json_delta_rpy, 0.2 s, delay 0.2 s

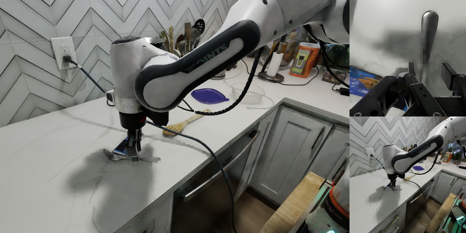R 489 400 28, -3 -1 -100, -80 60 1, 38. Camera 59 606 464, 65 -54 -53, -61 -79 5

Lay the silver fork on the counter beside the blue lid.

{"arm": {"position": {"x": 0.2, "y": 0.1, "z": -4.6}, "rotation": {"roll": 0.1, "pitch": 0.0, "yaw": -0.2}, "grip": 0.45}}
